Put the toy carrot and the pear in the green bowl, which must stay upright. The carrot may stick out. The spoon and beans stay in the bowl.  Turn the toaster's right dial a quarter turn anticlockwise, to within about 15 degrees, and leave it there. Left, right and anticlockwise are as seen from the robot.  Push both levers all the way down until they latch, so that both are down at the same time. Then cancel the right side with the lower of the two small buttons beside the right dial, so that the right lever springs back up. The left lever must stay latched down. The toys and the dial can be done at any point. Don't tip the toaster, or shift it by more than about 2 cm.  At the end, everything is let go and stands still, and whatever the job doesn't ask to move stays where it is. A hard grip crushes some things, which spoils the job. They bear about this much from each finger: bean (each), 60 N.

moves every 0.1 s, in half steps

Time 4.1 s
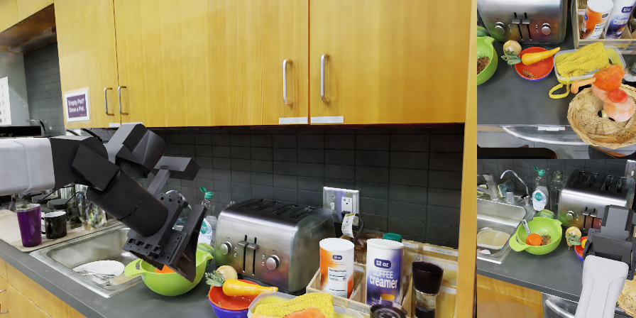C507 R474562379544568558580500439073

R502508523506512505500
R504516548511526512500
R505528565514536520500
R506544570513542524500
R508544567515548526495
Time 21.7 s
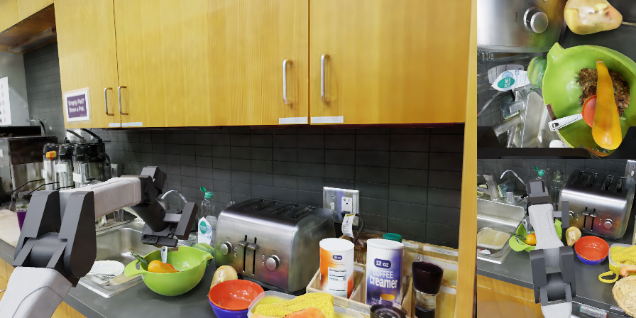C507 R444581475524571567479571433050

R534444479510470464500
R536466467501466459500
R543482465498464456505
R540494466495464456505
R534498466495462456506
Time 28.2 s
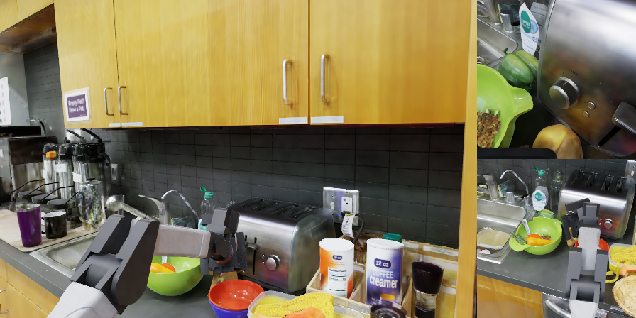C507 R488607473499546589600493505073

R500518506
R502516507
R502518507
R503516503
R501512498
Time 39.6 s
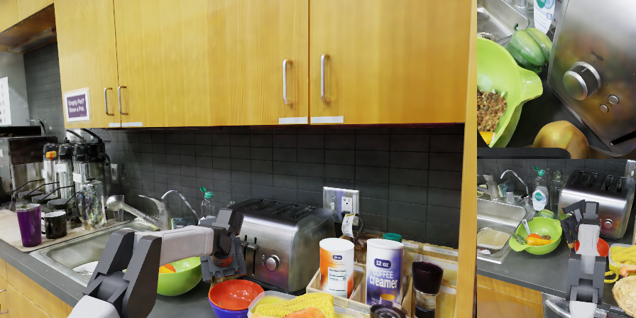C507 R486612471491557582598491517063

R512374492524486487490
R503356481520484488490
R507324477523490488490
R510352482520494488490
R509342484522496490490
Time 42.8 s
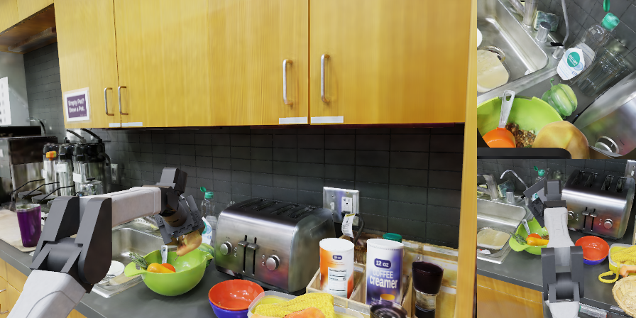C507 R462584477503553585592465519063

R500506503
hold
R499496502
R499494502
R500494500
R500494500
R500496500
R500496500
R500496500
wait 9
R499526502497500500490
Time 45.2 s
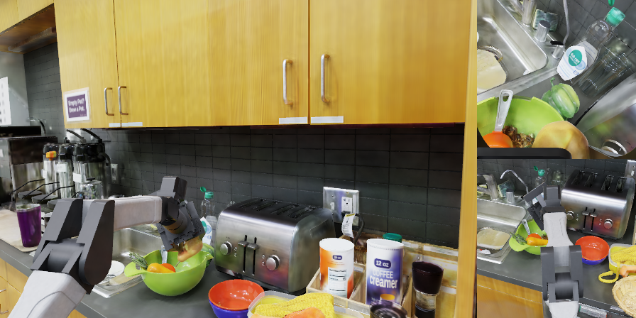C507 R462589479504551586592464517063

R496580492487502502490
R495576490489502504490
R496572492490500502490
R496570489490500502490
R496566489490500502490
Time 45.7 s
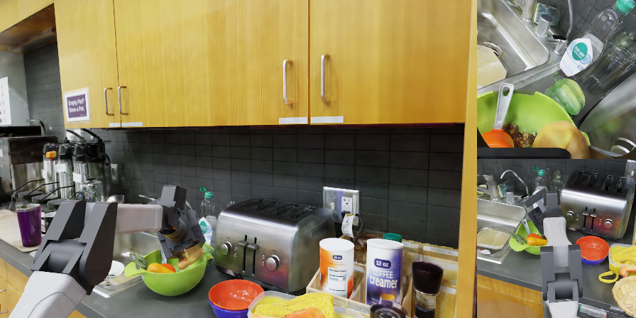C507 R462595480504551586592464517063

R498566487489500504490
R496564489490500502490
R496558489490500502490
R498558487487500502490
R498552487489500504490
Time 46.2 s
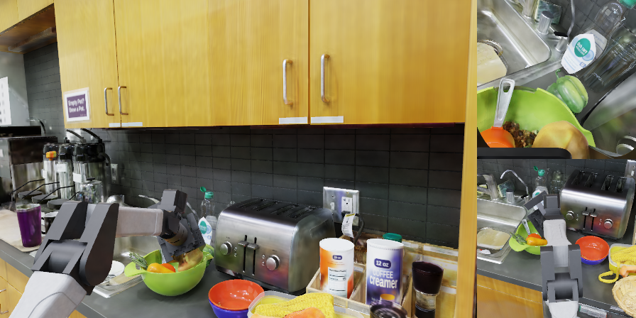C507 R462597479504551586592464517063

R496548489490500502490
R496546489490500502490
R498546487490500502490
R498540490490500502490
R498530493493500502490
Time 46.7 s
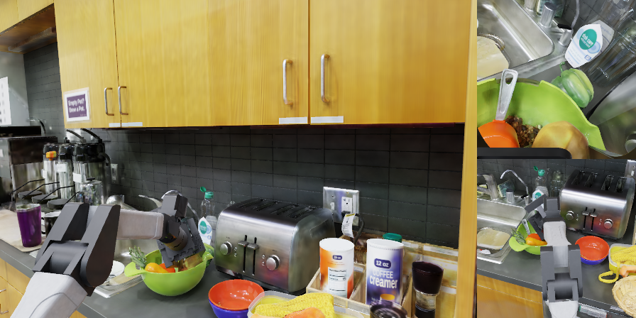C507 R462602478503554584592465518063

R498518496
R500506497
hold
hold
hold
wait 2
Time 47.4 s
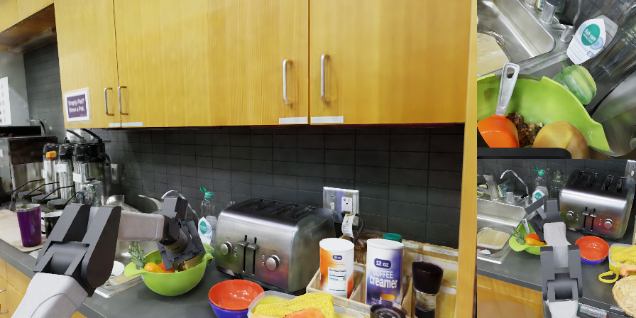C507 R462603478503554584592466519063

R498502499500500500514
R500502497500500500512
R498500499500500500511
R500490503
R500484506
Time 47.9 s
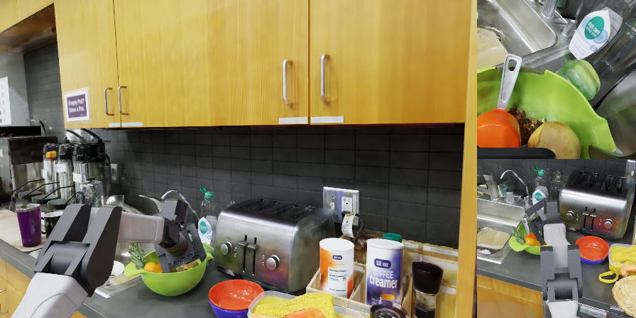C507 R462605477504556583592466519074

R500484506
R500484506
R500484506
R502444513507500498500
R506402521510500498500
R506370524517500496500
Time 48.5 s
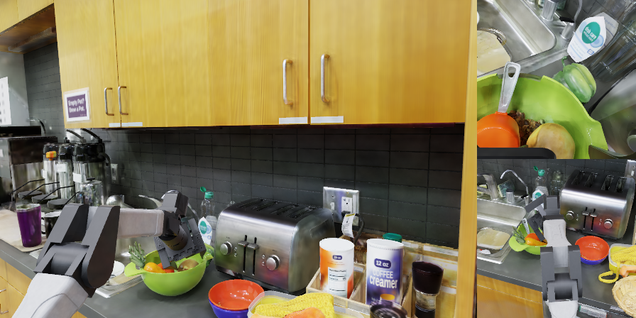C507 R462598478504556583592466519074

R504364520522500495500
R502384504517500496500
R500382494517500496500
R526386491526514501488
R552396482530526507488
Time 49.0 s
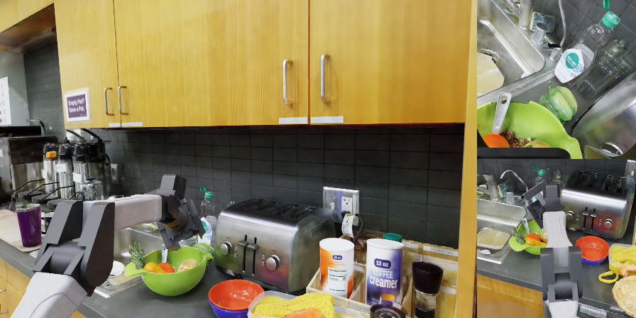C507 R463587480505550587592464516064

R571410466530536515486
R584432456526542519490
R598448452524548521484
R598454452523548522493
R590450453523548522483
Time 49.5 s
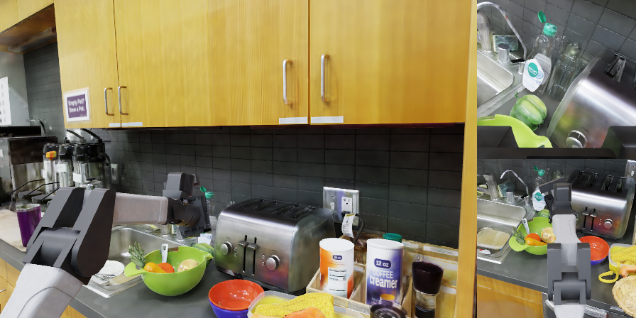C507 R476580476522535591596474486032

R584440453526548522492
R584432453529548522482
R587428453530548520493
R594446457527548520487
R599468464526548522500
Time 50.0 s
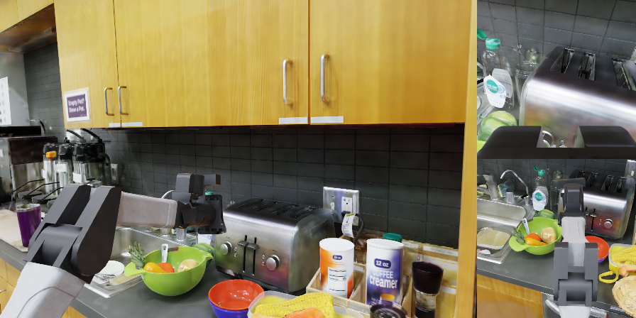C507 R490576472542526587591491458003

R596486489517538517493
R591502517510528513500
R572512527505518507500
R545550512498512506500
R525576495491508508500
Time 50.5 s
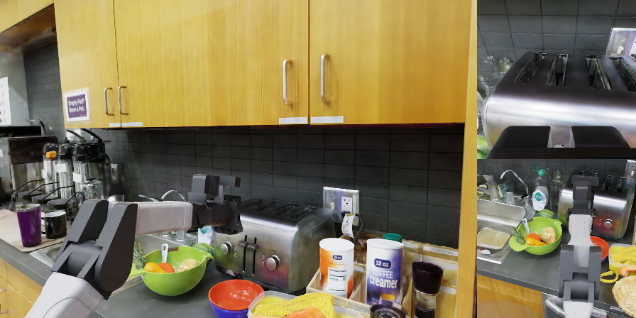C507 R501577475551525582585499447000

R519576490489506507500
R516586485490506505500
R511602481492506504500
R508616478488506505500
R507610477485504505500
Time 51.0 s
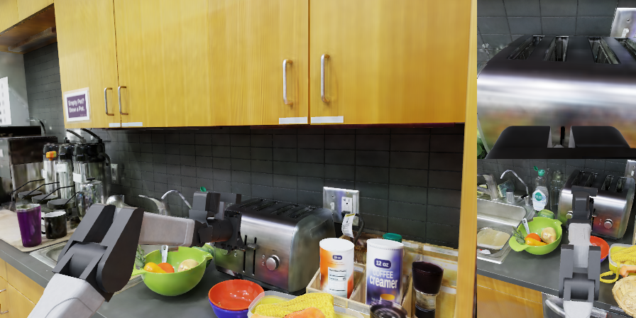C507 R500588475551526582585500447000

R508592475484504507500
R508592475482506506500
R507594477481504507500
R506600474481504507500
R508608472481506507500
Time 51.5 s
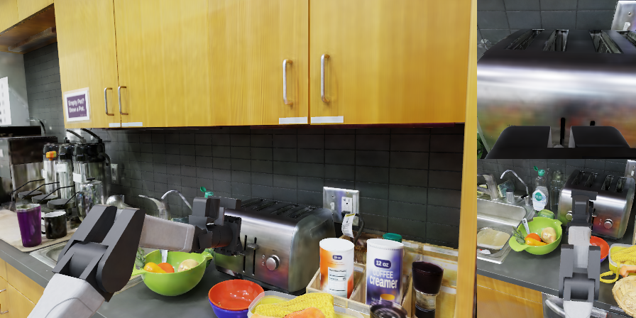C507 R500591474551526582585500447000

R505614473478504507500
R506614471478504507500
R506610471478504507500
R506612471477504509500
R505612473477504509500
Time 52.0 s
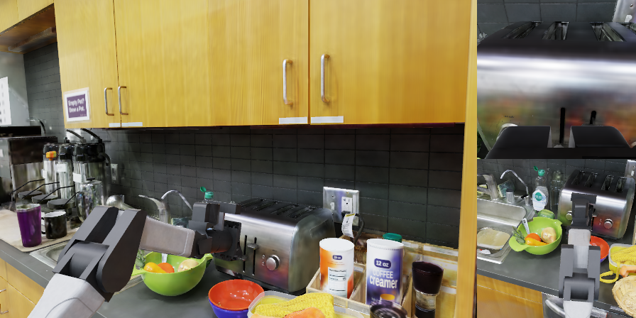C507 R500595473551527582585500447000

R503614471477504509500
R502618470475504508500
R503618469475504508500
R506610471477506509500
R509604471478506507500
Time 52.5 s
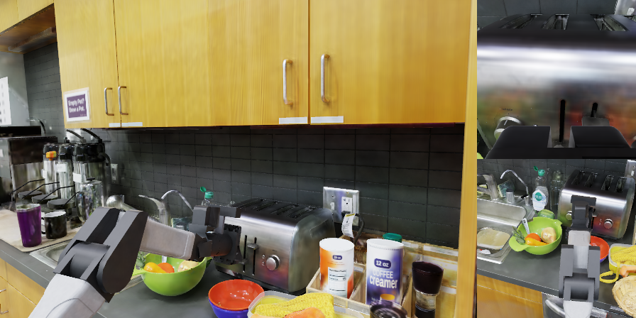C507 R499597473551529581585500447000

R509602471478506507500
R509600471478506507500
R508600472478506507500
R504592474481504507500
R502586476481504507500
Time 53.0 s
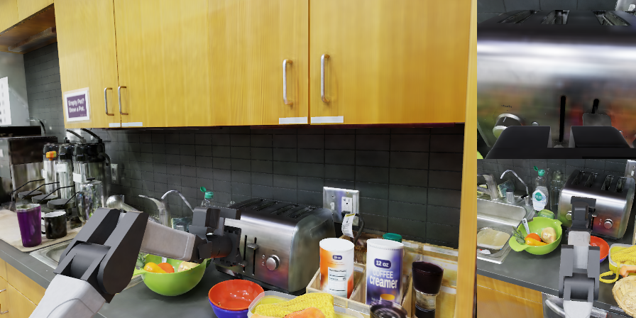C507 R499599473551530581585500447000

R502586476481504507500
R502586476481504507500
R503548484487504502500
R503510490494502500500
R504464495503504497500
R504416501510504495500
R509370502515504492500
R513322503519504490500
R515324504522504487500
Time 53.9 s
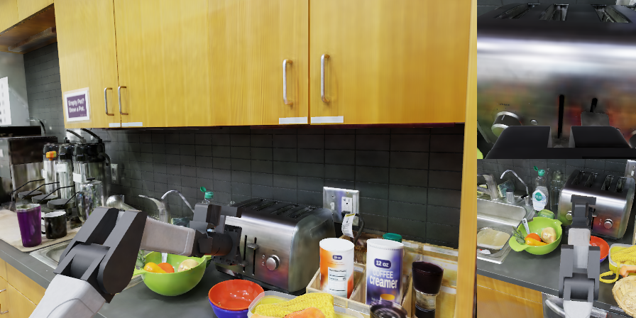C507 R500598472551534579584499446000

R512326510529502485500
R511340509527502486500
R508350506526500488500
R509348508527500486500
R509350508527500486500
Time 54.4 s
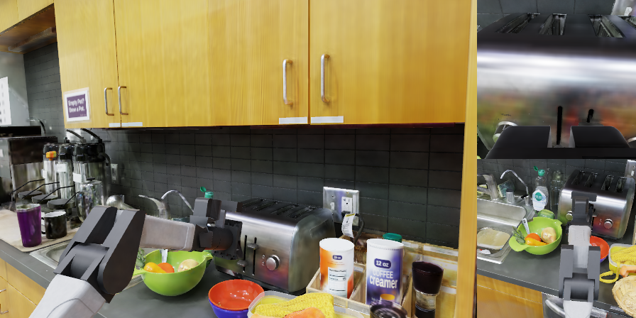C507 R500594472552532579584499445000

R518316500529502485500
R515338497523502488500
R522340490520502488500
R540414471509502492500
R559482458
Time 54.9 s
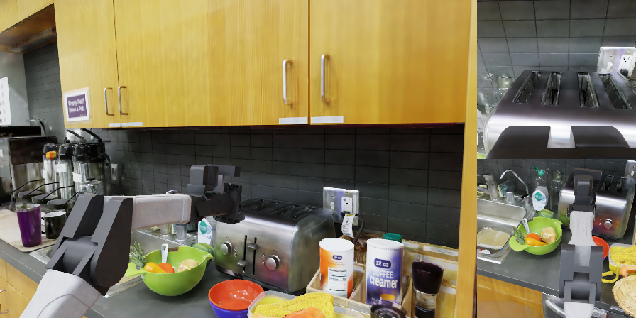C507 R504566473555517582583501444000

R551548462489500504500
R530594473481498510500
R503588490481494510500
R490604499480492512500
R485628503476492513500
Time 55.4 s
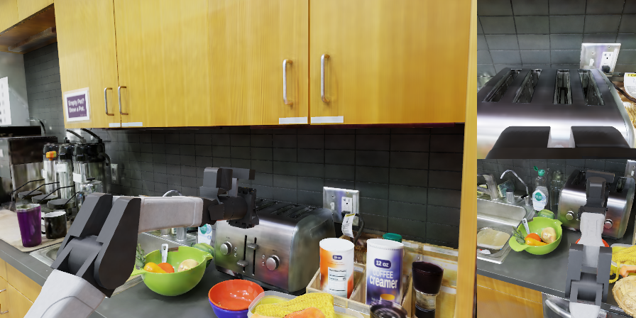C507 R512569467558520579581500441000

R487624502477492512500
R486650501477492512500
R486642501480494512500
R484658497480494512500
R484636497481494510500
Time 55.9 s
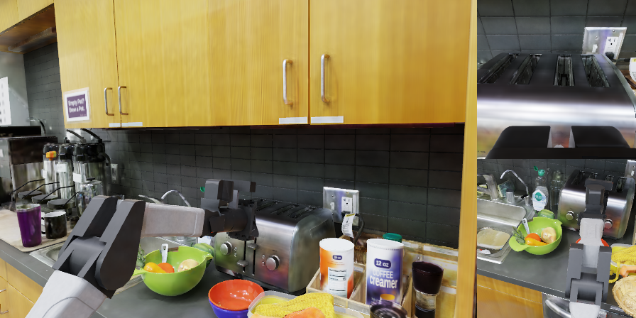C507 R512578467557523579581500442000

R481642494481494510500
R480646496482494511500
R480634496482494511500
R478630495481494510500
R478632492480494512500
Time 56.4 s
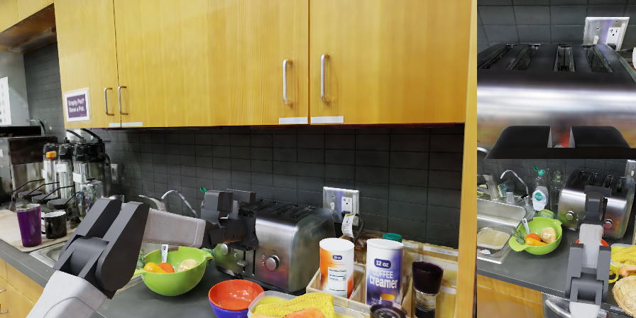C507 R511584467557523579581500442000

R477646491476494513500
R477642491476494513500
R477640491476494513500
R475650489474494515500
R475650489474494515500
